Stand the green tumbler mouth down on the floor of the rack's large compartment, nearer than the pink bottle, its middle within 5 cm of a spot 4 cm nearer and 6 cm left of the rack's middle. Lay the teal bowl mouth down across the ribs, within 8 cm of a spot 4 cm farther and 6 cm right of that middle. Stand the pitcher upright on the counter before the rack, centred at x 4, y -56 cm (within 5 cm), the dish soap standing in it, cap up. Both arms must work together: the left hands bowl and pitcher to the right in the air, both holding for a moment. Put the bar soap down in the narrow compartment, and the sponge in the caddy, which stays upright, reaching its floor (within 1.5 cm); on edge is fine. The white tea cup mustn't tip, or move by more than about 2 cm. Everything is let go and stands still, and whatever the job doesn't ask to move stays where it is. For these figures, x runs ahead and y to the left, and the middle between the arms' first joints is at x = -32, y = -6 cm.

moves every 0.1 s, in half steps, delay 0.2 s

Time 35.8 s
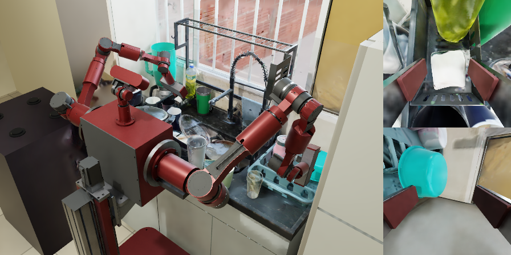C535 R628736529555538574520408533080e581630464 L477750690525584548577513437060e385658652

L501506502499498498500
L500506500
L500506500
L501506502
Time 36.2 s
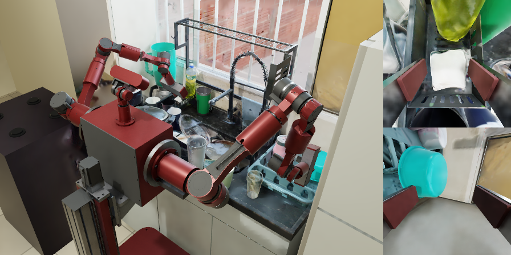C535 R628736529555538574520408533080e581630464 L477751689526584548577512437060e385658652

L501506502
L500506500
L500504500
L500504500
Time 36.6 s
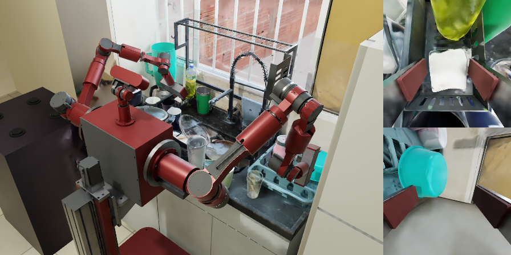C535 R628736529555538574520408533080e581630464 L477752690526584548577512437060e385659652

L500506500
hold
hold
hold
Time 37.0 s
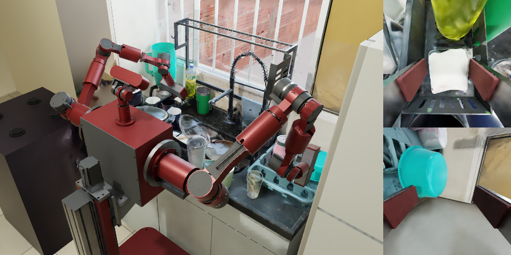C535 R628736529555538574520408533080e581630464 L477753690526584548577512438060e386659652

hold
L500500500500500500477
L500500500500500500477
L500500500500500500485
L501500502500500500485
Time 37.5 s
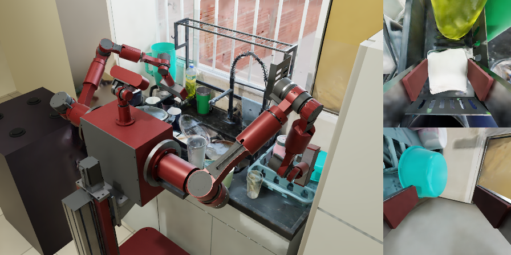C535 R628736529555538574520408533080e581630464 L477753690526584548577512438053e386659652

L500500500500500500485
L502484499
L503470497
L504444492
L504424492
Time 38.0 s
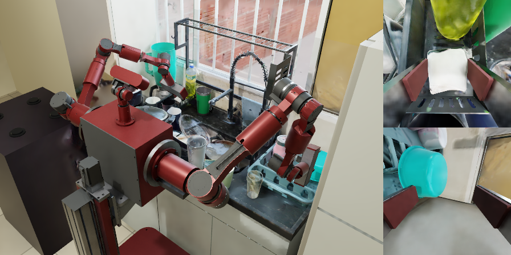C535 R628736529555538574520408533080e581630464 L477751689526584547577511438053e385657651

L496418485
L486416480
L491450486
L499486498
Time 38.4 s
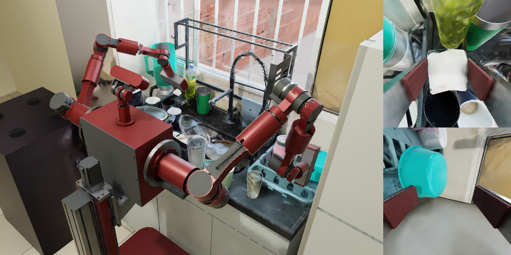C535 R628736529555538574520408533080e581630464 L476734686526584548577512438053e382651649

hold
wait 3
L506490492499500496490e493494498
L525462467495500481490e479480494
L546426434491502464490e462462485
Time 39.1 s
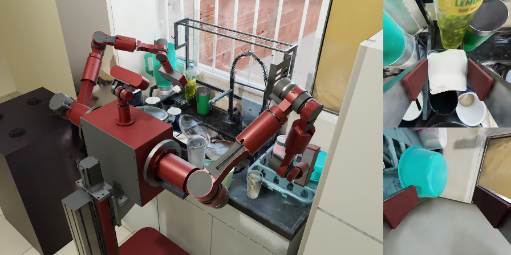C535 R628736529555538574520408533080e581630464 L476732685526584547577511437053e379647648

L561388401487504449490e445448477
L562360367479504440490e433440469
L551342335471508436490e423438462
L532336311465512435490e415440456
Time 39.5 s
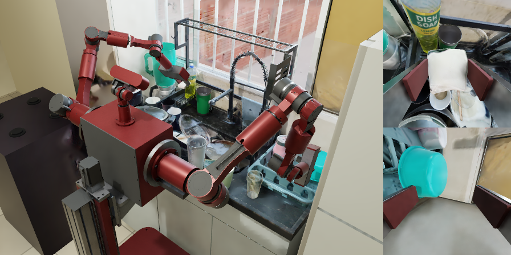C535 R628736529555538574520408533080e581630464 L489707660560572535572470438053e367637642

L508340298462516441490e412448453
L484358297462520451490e416458455
L468378312463520458490e423466457
L457406336468520470490e433476462
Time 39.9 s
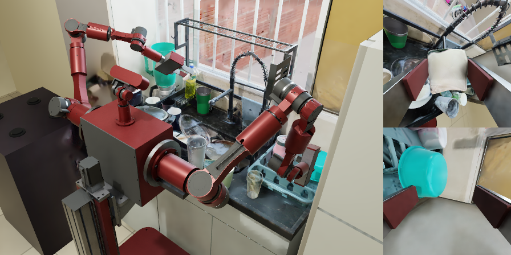C535 R628736529555538574520408533080e581630464 L490675617588547508543427447053e351628634

L458432376475518479490e448484471
L473464429486510489490e470492483
L490486475495502494490e489498493
L499498496
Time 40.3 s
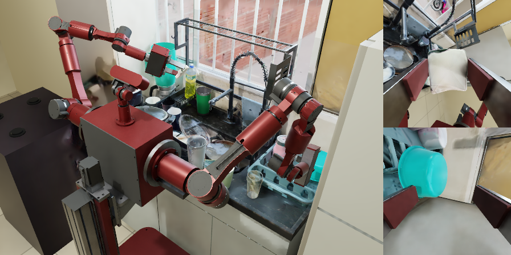C535 R628736529555538574520408533080e581630464 L483663594594535492528415456053e342624629

hold
hold
hold
hold
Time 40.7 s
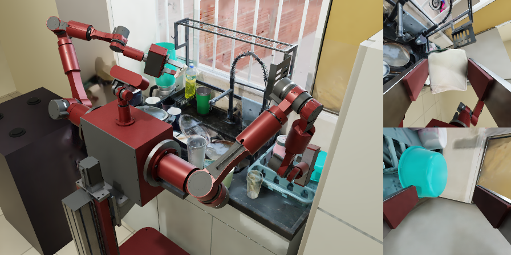C535 R628736529555538574520408533080e581630464 L483663594594533493527414456053e341624628

hold
R493496511500496497500e502502499 Le500508510
R474484541501484492500e500502500 Le500508510
R445468581502468483500e495500507
R413452615504454473500e493498514
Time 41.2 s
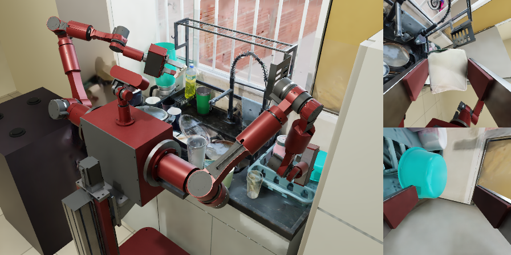C535 R626735533552537577516407534080e581630464 L483662593594533492526414456053e341624629

R384436636506444467500e490498516
R353418646509436457500e487496519
R325402643517432448500e485496520
R302390631523430443500e485496523
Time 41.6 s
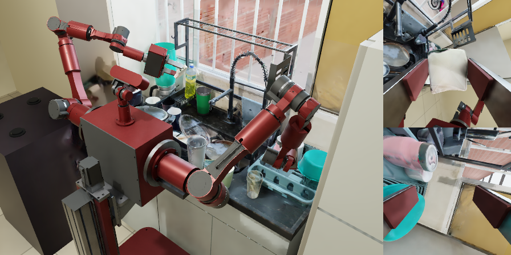C535 R602722561524523594478407529080e579630467 L483662594594533492526414456053e342625629

R286384611529430438500e481494524
R277380584537434434500e480494526
R277382556542438435500e479494525
R290390527546444436500e479494522
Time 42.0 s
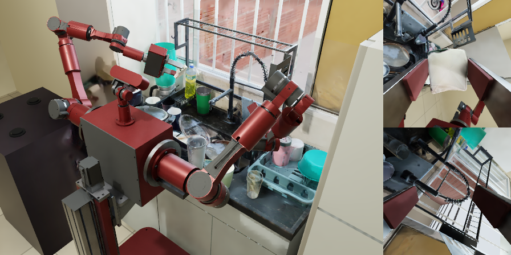C535 R557697585479502598432428486080e576629472 L483662594594533492526414456053e342625629

R300398505550450441500e481494521
R322414488548456448500e482496520
R350430478545464458500e484496518
R380444474539472466500e486496514
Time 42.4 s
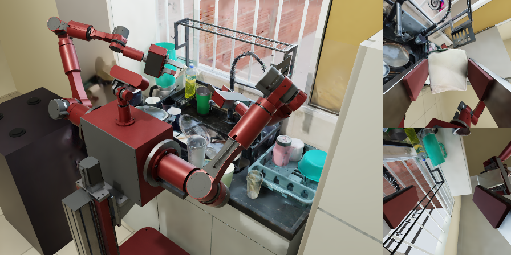C535 R514675588440488579424476439080e572628476 L483662594594533492526414456053e342625629

R414460477529480476500e489498509
R453480487517490486500e495500507
R482492494506496495500e497500503
hold
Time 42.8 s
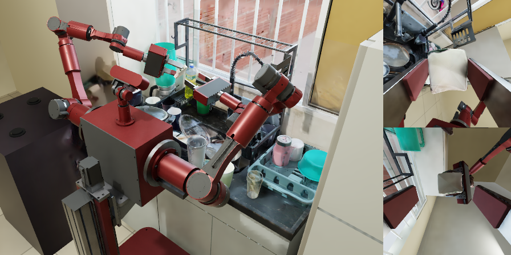C535 R495666584426484566433505426080e570627479 L483662594594533492526414456053e342625629

hold
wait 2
R478494523502500499500e484500521 Le502508509
R434486559505502496500e453498556 Le502508509
R424486562e448498560
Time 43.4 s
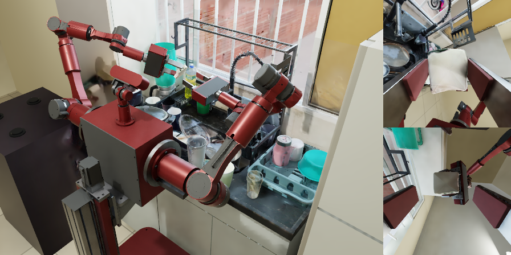C535 R492665586426484565433507426080e567627481 L483662594594533492526414456053e342625629

R459494529e473500530
R492500506
hold
hold
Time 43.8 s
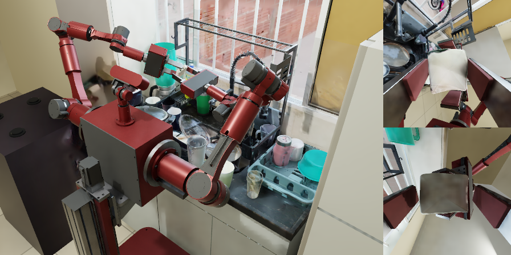C535 R482663594426484565433509426080e561626488 L483663594594533492526414456053e342625630

hold
hold
R500500500500500500462 Le501508507
R499500498500500500462 Le501508507
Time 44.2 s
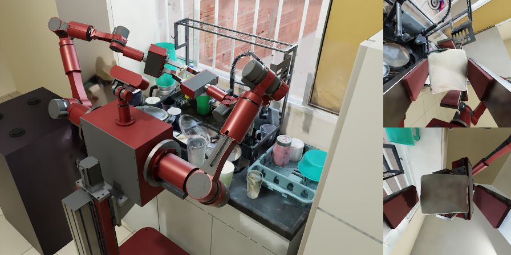C535 R482663594426484565433509426080e561626488 L483662594594533492526414456053e342626630

R500500500500500500483
R500500500500500500484
R500500500500500500484
hold
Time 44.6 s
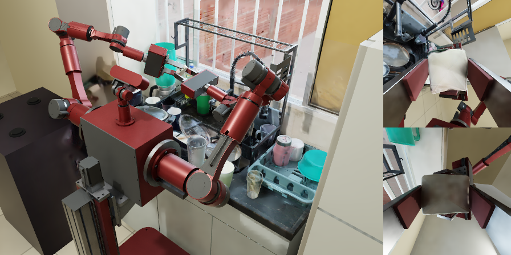C535 R482663594426484566433509427059e561626488 L483662593594533492526414456053e342626631

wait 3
L500500500500500500514
L500500500500500500514
L500500500500500500505
hold
hold
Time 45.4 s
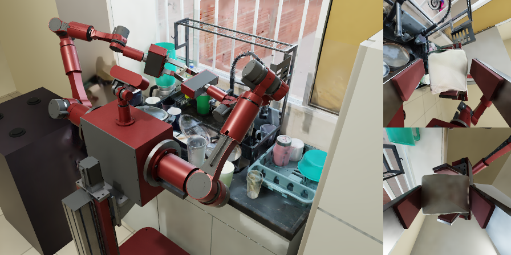C535 R482663594426484566433509427059e561626488 L483662594594533492526414456067e340628632

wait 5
L477490503e476520515
L431474507e431550526
L423474506e424552521
L461486506e461528509
L491496502
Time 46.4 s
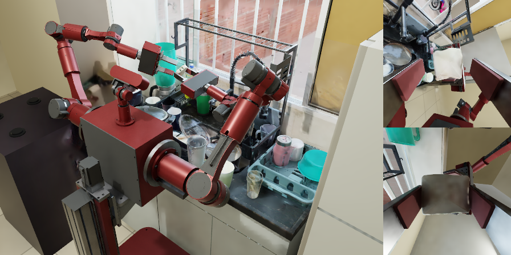C535 R482663594426484566433509427059e561626488 L473659595594533492526414456067e334632634

hold
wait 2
R502514499502500493490e500500500
R513554497504502476490e499498498
R529608494503504453490e497496497
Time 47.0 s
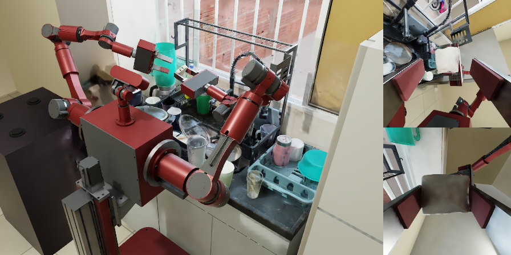C535 R483664593426485565433511427059e561626488 L472658595594533492526414457067e331635635

R553656485504502429490e496492495
R584692473506498412490e493490495
R620714454505494398490e492488496
R658718431501486391490e491486492
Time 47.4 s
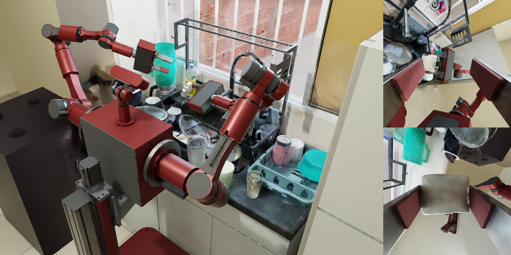C535 R495695590428519567446545429059e561625487 L472658595594533492526414457067e331635635

R693708407497476386490e488486495
R722684389490470387490e486486496
R730646371485464391490e486486496
R733604361480460400490e486486496
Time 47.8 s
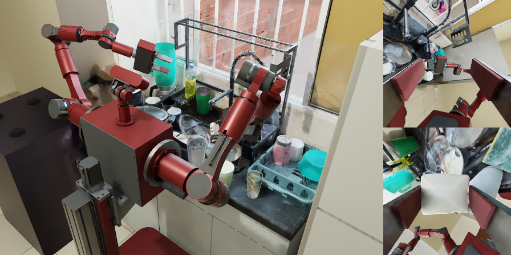C535 R534740571458572555511564424059e558622486 L472658595594533492526414457067e331635635

R724566361475460409490e485486497
R695532375474460423490e486488499
R663508390473466439490e487490500
R619496418480476457490e490492500
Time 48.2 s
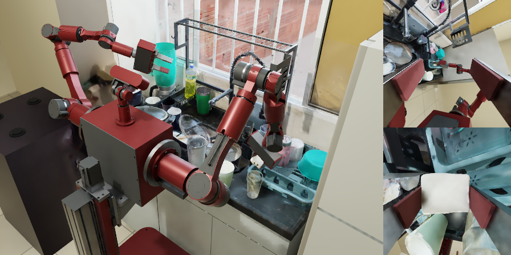C535 R586757539508594532571518432059e555619486 L472658595594533492526414457067e331635635

R564494455488486476490e494496499
R522496482494496492490e497498500
R503498497
hold
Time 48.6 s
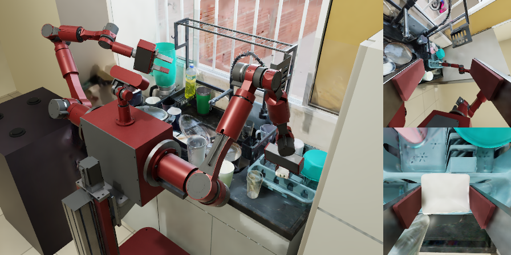C535 R598756530521594526578500437059e554618486 L472658595594533492526414457067e331635635

hold
hold
R500532503e533520499
R500596503500500503490e595564500
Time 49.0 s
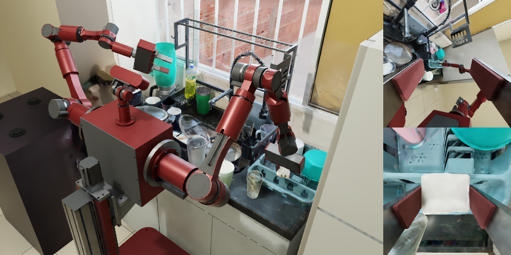C535 R599756530521594526578500438059e558621486 L472658595594533492526414457067e331635635

R500636497e632602498
R501612492e607590492
R498550488e548542492
R499510496
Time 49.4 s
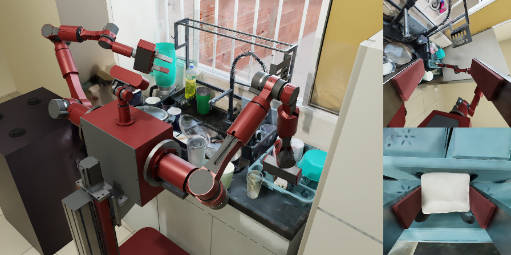C535 R598778530519595526579501439059e572632486 L472658595594533492526414457067e331635635

hold
hold
hold
R500500500500502500516
R498500501500502500516
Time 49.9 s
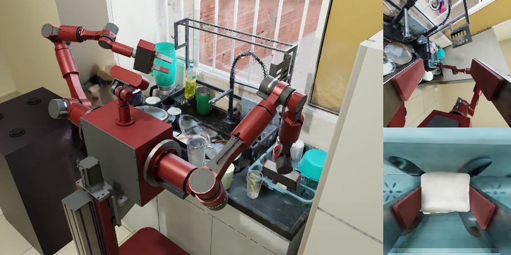C535 R598779529519595525579501438059e576636485 L472658595594533492526414457067e331635635

R500500500500500500505
hold
hold
hold
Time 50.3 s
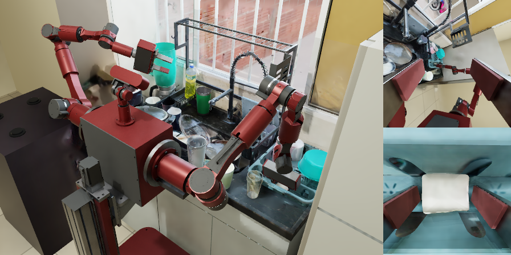C535 R598779529519595525578501438075e573633485 L472658595594533492526414457067e331635635

R500460500
R500420500
R500418503500500500482
R500428503500500500482
R503428503502500499476
R501428502500500500480
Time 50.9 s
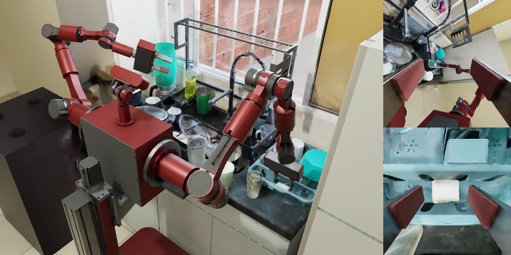C535 R598763530519595525578501437059e561623486 L472658595594533492526414457067e331635635

R500458500500500500493
R501490502
hold
hold
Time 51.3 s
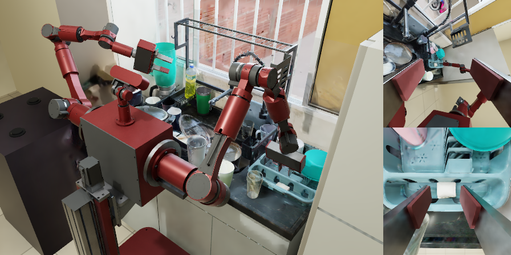C535 R598754530519595525578501438041e551617486 L472658595594533492526414457067e331635635

hold
L504500505e502498499
L518500522504496499500e509490495
L532502546507492496500e516482492
L546504569512490496500e523474487
L552508589517488496500e530468480
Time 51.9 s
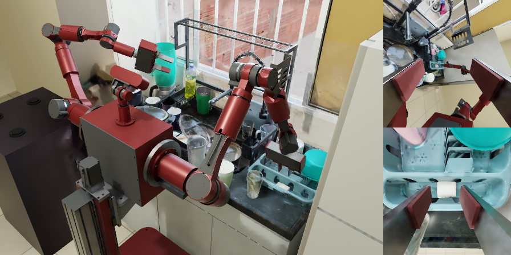C535 R598754530519595525578501438040e551617486 L475659600595532496527415454067e333633634

L553512606522486498500e535462477
L551516619527486498500e541460471
L543524632533486502500e547458469
L530530638536488507500e547458466
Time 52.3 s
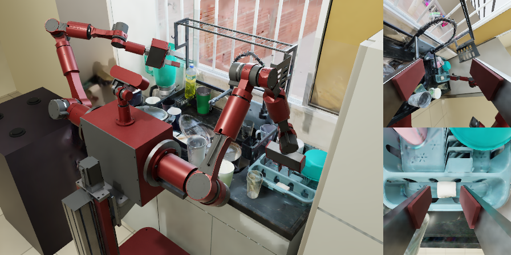C535 R598754530519595525578501438040e551617486 L486661623595529511530422445067e340625629

L515532642539490510500e549460462
L499536648541492516500e551460461
L478538644545494523500e551462458
L457540643543494527500e547466459
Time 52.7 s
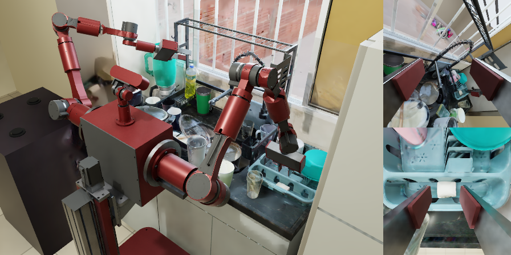C535 R598754530519595525578501438040e551617486 L490668654591531527540443428067e350617622

L441534636533494527500e545470460
L423530624531494532500e542474460
L412526613531496534500e538476464
L408520599525494534500e533482468
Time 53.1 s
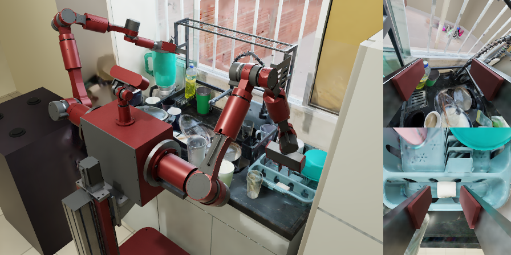C535 R598754530519595525578501438040e551617486 L478676683582540540552474419067e359611614

L412512579518494529500e527486473
L421506562515496524500e522488477
L439502542510496518500e516492485
L465500523504498512500e508496491
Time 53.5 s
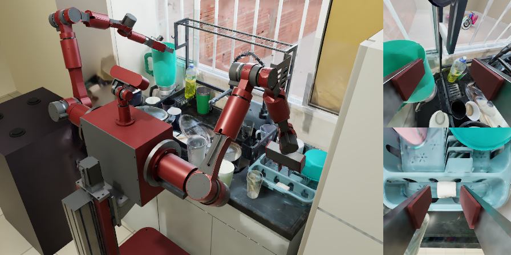C535 R598754530519595525578501438040e551617486 L458679702570551550558501419067e366607608

L486500509e503498497
hold
hold
hold
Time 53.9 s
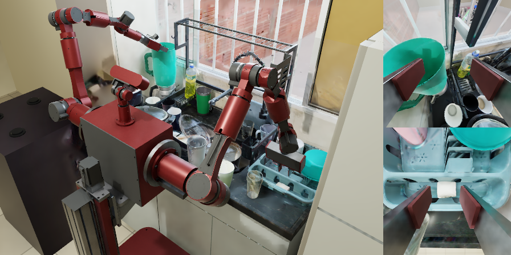C535 R598754530519595525578501438040e551617486 L454679705567553551559504419067e368607609

hold
L515512516e514510517
L545540549e543532553
L567568569501500502500e563552577
L556564555e552548564
L523530522e522522526
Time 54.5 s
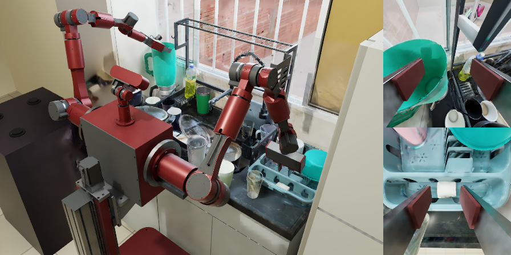C535 R598754530519595525578501438040e551617486 L462686713567553552558505419067e373611614

L503510503
hold
hold
hold
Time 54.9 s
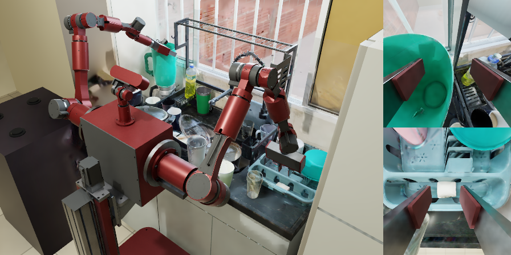C535 R598754530519595525578501438040e551617486 L465690716567553551558505419067e378615620

L500500500500500500460
L500500500500500500460
L500500500500500500460
L500500500500500500469
L500500500500500500493
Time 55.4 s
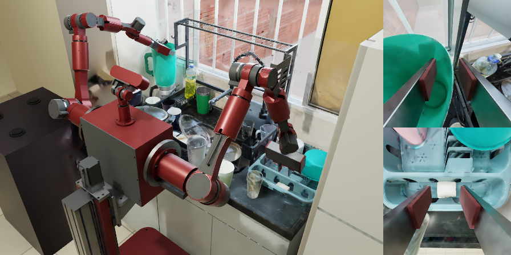C535 R598754530519595525578501438040e551617486 L465690716567553551558505419008e378615620

L500500500500500500494
L500500500500500500494
L500500500500500500494
L499486498
L495474497
L483456483
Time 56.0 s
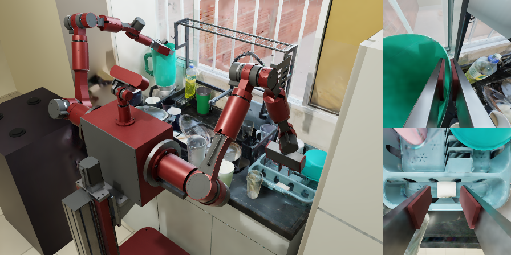C535 R598754530519595525578501438040e551617486 L465689716567553551559504419007e377614618

L474440472
L465428457
L458422442
L461420434
